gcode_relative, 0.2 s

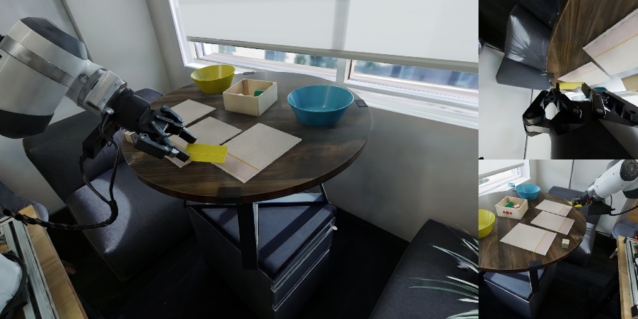R 449 -151 79, 47 -55 -70, 78 63 3, 59. Camera 232 -584 382, 51 62 -60, 71 -69 -11

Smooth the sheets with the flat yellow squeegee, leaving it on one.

G91 G1 X19.3 Y-6.1 Z9.0 A2.1 B1.6 C-4.4 S18.7
